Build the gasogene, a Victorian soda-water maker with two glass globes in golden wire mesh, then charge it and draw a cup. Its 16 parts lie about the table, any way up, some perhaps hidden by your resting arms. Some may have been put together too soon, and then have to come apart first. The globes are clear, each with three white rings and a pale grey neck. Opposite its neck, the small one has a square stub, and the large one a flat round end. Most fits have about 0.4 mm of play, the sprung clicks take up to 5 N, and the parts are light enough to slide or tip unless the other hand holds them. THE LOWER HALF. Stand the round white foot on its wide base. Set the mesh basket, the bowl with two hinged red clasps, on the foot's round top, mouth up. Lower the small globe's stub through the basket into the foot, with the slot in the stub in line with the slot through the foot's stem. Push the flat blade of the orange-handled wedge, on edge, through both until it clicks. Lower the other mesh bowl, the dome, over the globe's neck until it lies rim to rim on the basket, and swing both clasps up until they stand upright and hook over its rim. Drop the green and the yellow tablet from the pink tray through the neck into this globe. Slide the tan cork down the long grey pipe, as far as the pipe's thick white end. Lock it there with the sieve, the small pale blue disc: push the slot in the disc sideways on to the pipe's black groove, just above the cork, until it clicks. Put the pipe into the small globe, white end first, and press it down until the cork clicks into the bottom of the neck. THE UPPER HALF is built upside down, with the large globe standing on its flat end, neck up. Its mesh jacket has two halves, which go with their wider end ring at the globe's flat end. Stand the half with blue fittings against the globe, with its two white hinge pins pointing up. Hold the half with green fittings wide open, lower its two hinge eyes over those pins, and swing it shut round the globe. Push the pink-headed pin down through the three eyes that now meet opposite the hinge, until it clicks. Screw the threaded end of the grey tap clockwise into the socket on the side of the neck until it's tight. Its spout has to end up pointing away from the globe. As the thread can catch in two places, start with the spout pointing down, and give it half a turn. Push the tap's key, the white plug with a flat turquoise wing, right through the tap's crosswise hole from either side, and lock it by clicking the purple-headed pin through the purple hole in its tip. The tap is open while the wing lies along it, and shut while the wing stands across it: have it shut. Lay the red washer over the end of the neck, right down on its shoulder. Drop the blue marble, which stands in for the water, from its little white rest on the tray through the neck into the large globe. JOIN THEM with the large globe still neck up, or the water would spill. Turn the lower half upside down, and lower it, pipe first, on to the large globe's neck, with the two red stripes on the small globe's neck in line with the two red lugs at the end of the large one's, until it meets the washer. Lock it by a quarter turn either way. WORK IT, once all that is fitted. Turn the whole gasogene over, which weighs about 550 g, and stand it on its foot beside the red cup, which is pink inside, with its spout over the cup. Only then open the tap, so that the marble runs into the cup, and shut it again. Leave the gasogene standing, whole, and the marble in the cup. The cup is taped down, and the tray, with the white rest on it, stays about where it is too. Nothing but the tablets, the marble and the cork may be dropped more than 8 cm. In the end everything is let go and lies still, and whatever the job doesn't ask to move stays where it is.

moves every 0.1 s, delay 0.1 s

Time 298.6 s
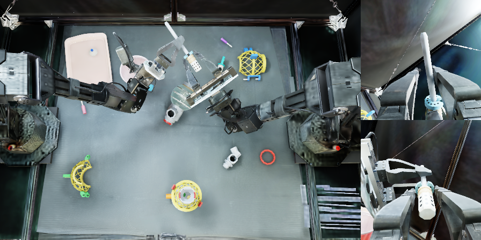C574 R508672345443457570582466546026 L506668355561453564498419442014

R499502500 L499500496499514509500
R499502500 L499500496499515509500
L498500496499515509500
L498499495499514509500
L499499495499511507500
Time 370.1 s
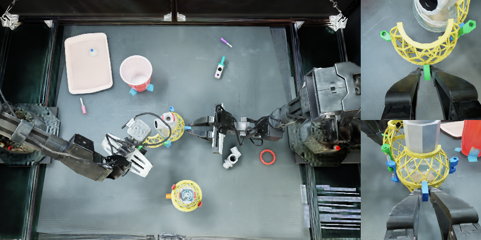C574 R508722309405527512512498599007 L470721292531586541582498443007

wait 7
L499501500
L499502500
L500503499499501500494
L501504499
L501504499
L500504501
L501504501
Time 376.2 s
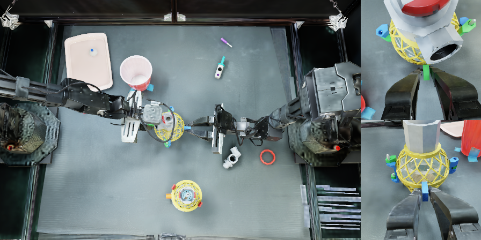C574 R508722309405527512513499599007 L477726313551586496489502401007

L504500500
L504500499
L503500499
L503500499
L504499499
L503500500
L503500500
L503500499
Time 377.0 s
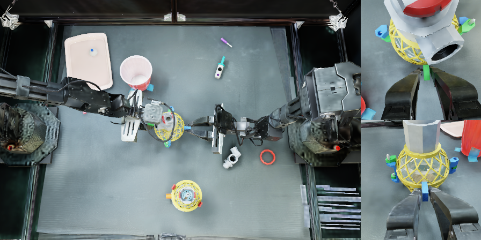C574 R508722309405527512512499599007 L478726313550586495488501401007

L503500499
L503500499
L503500499
L503500499
L501500499500500500514
L500500499500500500514
L500500499500500500510
L501499498
L499496499
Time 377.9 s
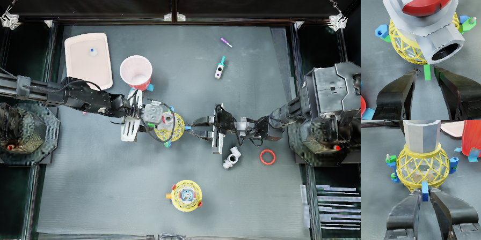C574 R508722309405527512512499599007 L477726314550587495488501401020

L497493499
L492482499
L487472500
L486469501
L486471501
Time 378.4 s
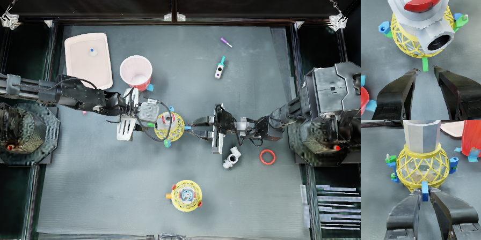C574 R508722309405527512512499599007 L474720313549587495487501401020

L490482501
L495490500
L499496500
L500497499
L500497499
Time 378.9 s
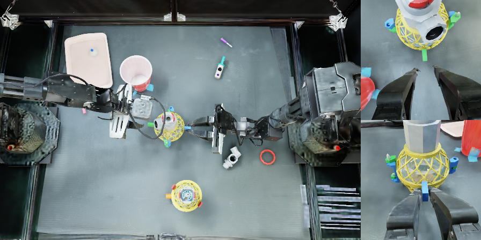C574 R508722309405527512512499599007 L471716314549587495487501401020

L500497499
L501497499
hold
hold
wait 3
L495501500502503503511
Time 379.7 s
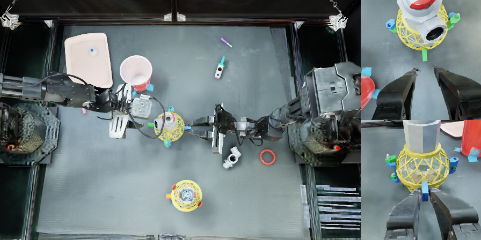C574 R508722309405527512512499599007 L471715314550586495488501401020

L490502501504505505511
L481503502509511511507
L474504502513516515500
L469504502515519518500
L468502503516521519500
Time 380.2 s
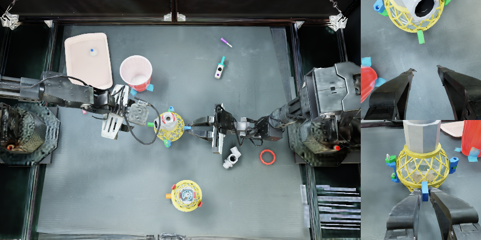C574 R508722309405527512512499599007 L461717315533594499472509404031

L468502504517522519500
L468502504518522520500
L469501504518522520500
L467503505517522520500
L466505505517521521500
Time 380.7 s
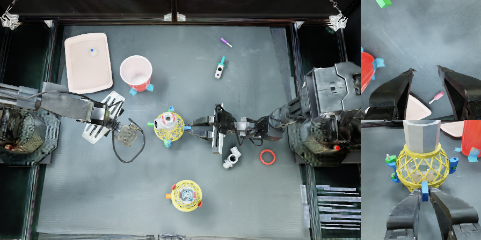C574 R508722309405527512512499599007 L448717317508599515442517420031

L463507506518521522500
L462508505518522523500
L462507506518522523500
L463506506518521522500
L464506507517520521500
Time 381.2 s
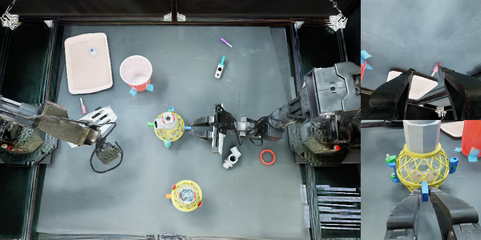C574 R508722309405527512512499599007 L434718318487591539417511446031

L472505506514516517500
L480503505511512513500
L488502504507507508500
L493502503504503505500
L496502503502501504500
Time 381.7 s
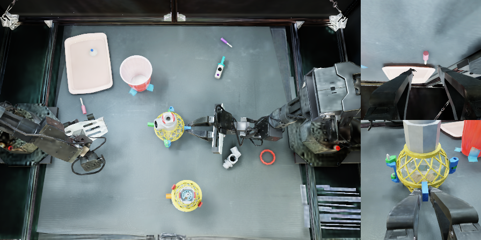C574 R508722309405527512512499599007 L426719319481582554407503463031

L497501503502501503500
L497501503502501503500
L497501502502501503500
L498501502
L498500502
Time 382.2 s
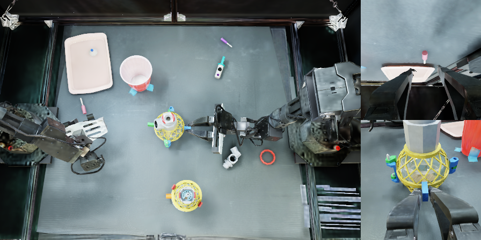C574 R508722309405527512512499599007 L426719319479581555407501463031

hold
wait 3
L500503502
L499505504
L497511509
L496515513501499500500
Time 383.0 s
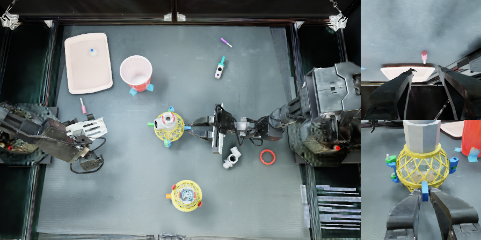C574 R508722309405527512512499599007 L425721320479580556406500465031

L495517515
L496516514
L497512511
L497510509
L497508507
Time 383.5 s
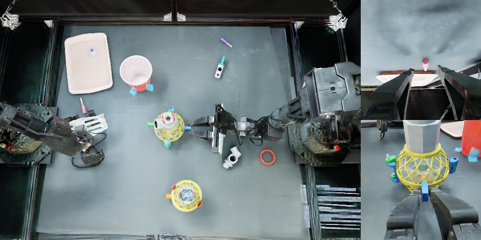C574 R508722309405527512512499599007 L424727325479579557406500465031

L497508507
L498506505
L498506505
L497506506
L498505505
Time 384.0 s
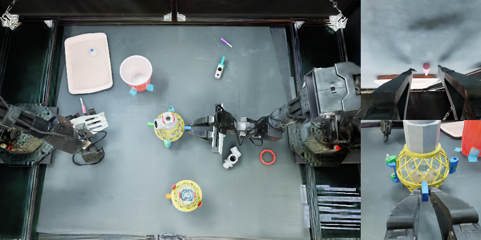C574 R508722309405527512512499599007 L423730327479579557406500465031

L498504504
L498503503
L498502503
L499501502
L498501502
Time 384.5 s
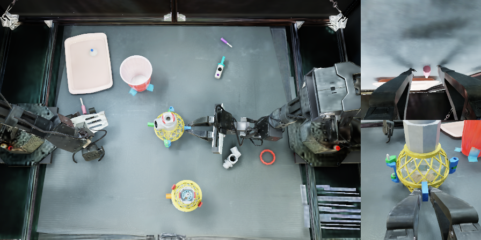C574 R508722309405527512512499599007 L423731328479579557406500465031

L498501501
hold
hold
hold
hold
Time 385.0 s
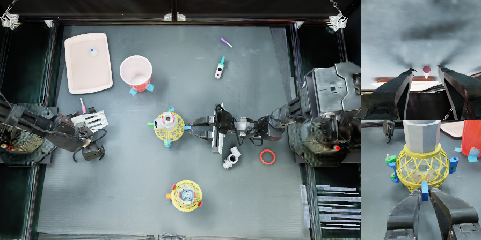C574 R508722309405527512512499599007 L423731329479579557407500464031

hold
hold
L499500500501500501469
L499500500501500501469
L500500500500500500483
L501500500500500500491
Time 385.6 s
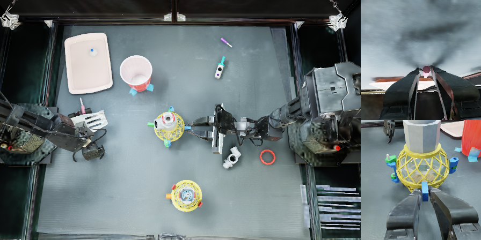C574 R508722309405527512512499599007 L422731329478579557407500464010

L501500499500501500491
L501500499500501500491
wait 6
L501493500
L501487500
L501478500
L502473499
L503474499
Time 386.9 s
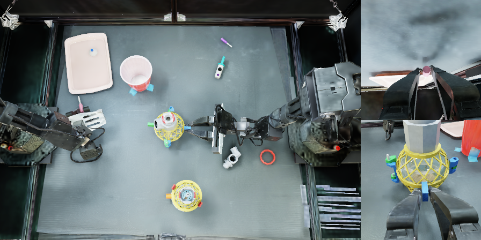C574 R508722309405527512512499599007 L421726329477578558407499464010

L503478499
L504486499
L504492499
L504496498
L504497498
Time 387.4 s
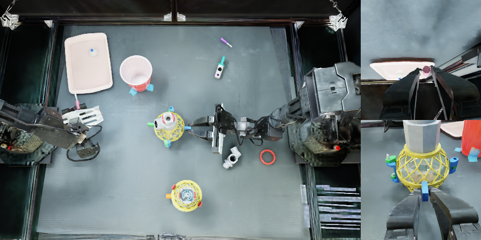C574 R508722309405527512512499599007 L421721329477578558407499464010

L504497499
L504497499
L503498499
L502499500
hold
hold
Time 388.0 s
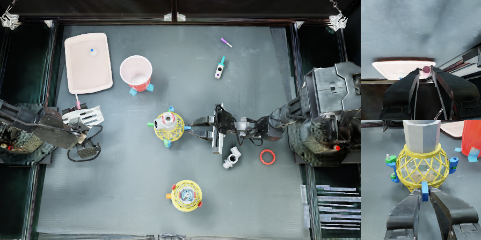C574 R508722309405527512512499599007 L422720329478579557407500464010

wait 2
L506498500496499498491
L513497499493498496491
L527494499485496492491
L538492499479495489491
L547490499474493485491
L551489498473492484491
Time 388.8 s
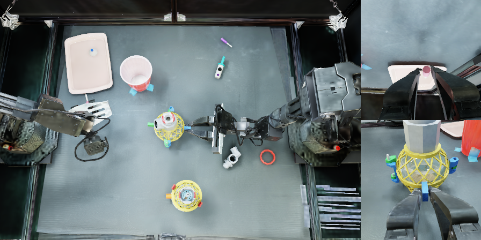C574 R508722309405527512512499599007 L434718328486592536408501462010

L553487498472492483491
L554487497472492483491
L554488497471491484491
L554488497471491485491
L554488498471491484491
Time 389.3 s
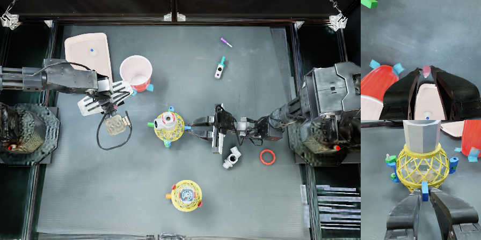C574 R508722309405527512512499599007 L456714327508600494412504452010

L554488497471492484491
L553487498472492485491
L552486498472492486491
L550486498473492486491
L548486498473492487491
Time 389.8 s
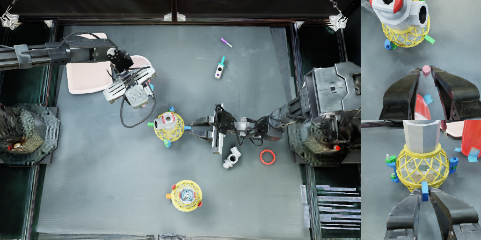C574 R508722309405527512512499599007 L476710326529587461417503445010

L545486499476493487491
L542486499477493488491
L533488500482495491491
L525490501487496493491
L514492503493497495491
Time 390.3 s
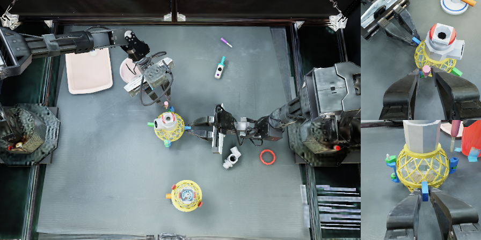C574 R508722309405527512512499599007 L494707324546564438421497439010

L507494503496497497491
L504496503498498498491
L503496503
L503497503
L503496503
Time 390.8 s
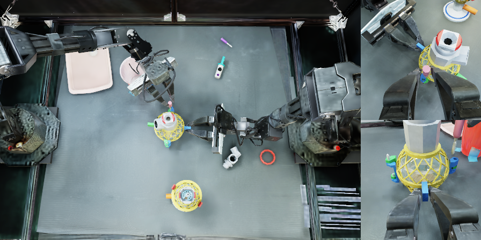C574 R508722309405527512512499599007 L495707324548561437422497438010

L502497503
L501498501
L501498501
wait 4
L500502501499500499491
L499505502498500497491
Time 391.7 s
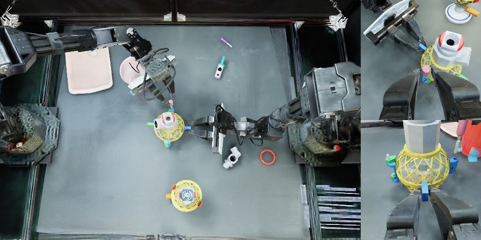C574 R508722309405527512512499599007 L496706325549560437422498437010

L499506502
L497506500
L496506498
L496506497
L496506497
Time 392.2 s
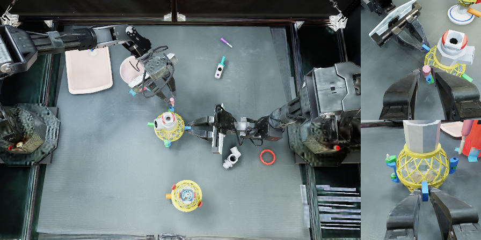C574 R508722309405527512512499599007 L497705326552558437422500437010

L496506498
L497504498
L498502499
hold
hold
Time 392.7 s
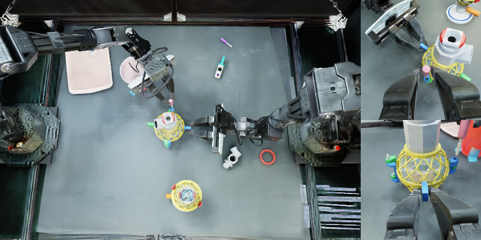C574 R508722309405527512512499599007 L496707326551558436422499437010

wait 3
L500501500
hold
L500502500
L500503500502500500491
L501503500
L501503500
L501503499
L500505499
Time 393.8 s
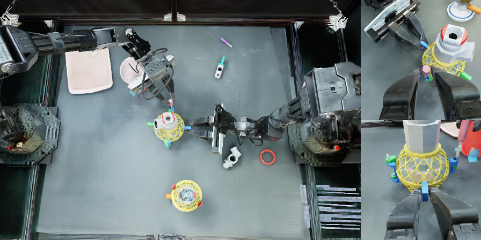C574 R508722309405527512512499599007 L495708326551559437423499437010

L500505498
L501504498
L501503499
L501502499
L501501498
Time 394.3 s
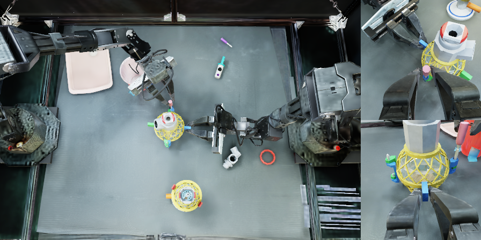C574 R508722309405527512513499599007 L495710326550559437422499437010

L501501498
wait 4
L501502500
L501503499
L500506500500500501490
L501507500
L500508500500500501491
L499508500500500502491
L498506500501501502491
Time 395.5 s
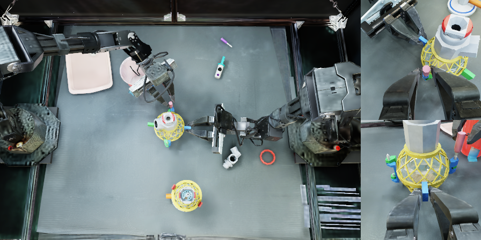C574 R508722309405527512513499599007 L495713326550560437423498437010

L497506501
L496505502502502502491
L494506502502502502490
L494506503502502503490
L493507503502502503490
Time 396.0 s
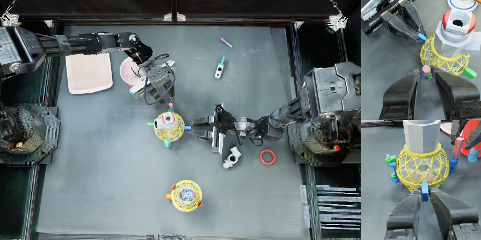C574 R508722309405527512512498599008 L495715326548561438422499438010

L492507503502502503490
L492507504502502503490
L492507504502502503490
L492507504502501503491
L492507503502501503490
L492507503502501503490
L493506503502501503490
L493505504501501503490
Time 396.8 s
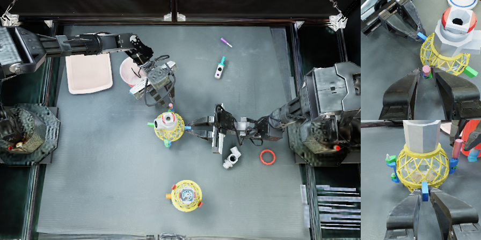C574 R508722309405527512512498599007 L495715326548563438421499438010

L493505504
L493505504
L493505504
L492506503
L493505503
L493505504
L493505503
L493505504
L493505504
L492506503501501503490
L492508503502501503490
L492509503503502503490
L492511503504503503490
L491511504503503503490
L491512503504503504491
L491512503503502504491
